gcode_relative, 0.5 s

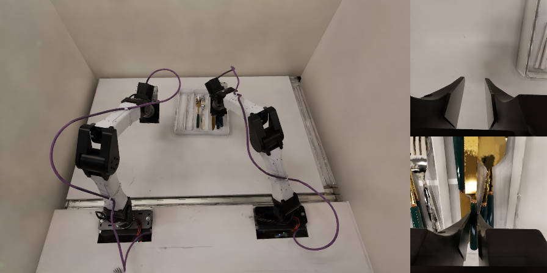R 495 -79 44, 51 -1 -86, -5 -100 -2, 11. L 422 226 101, 53 -1 -85, -3 -100 -1, 30. Camera -186 10 954, 52 -2 -86, -3 -100 1

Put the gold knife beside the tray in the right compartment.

T1 G91 G1 X-0.2 Y0.0 Z-0.5 A0.0 B0.0 C0.0 S0.0
T2 G91 G1 X-0.3 Y0.6 Z0.9 A0.0 B0.4 C0.1 S30.1
